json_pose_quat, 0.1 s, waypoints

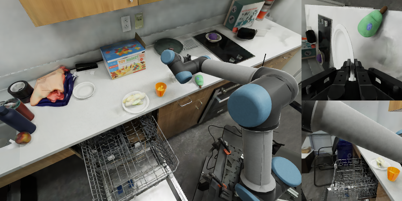R 574 -447 138, -29 -72 -63, 22 59 -78, 7. Camera 438 382 810, 27 -53 -80, -89 -45 0
{"arm": {"position": [0.574, -0.447, 0.138], "rotation": [0.086, -0.164, -0.888, 0.422], "gripper": 0.007}}

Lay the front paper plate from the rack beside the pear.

{"arm": {"position": [0.544, -0.526, 0.083], "rotation": [0.087, -0.167, -0.889, 0.418], "gripper": 0.000}}
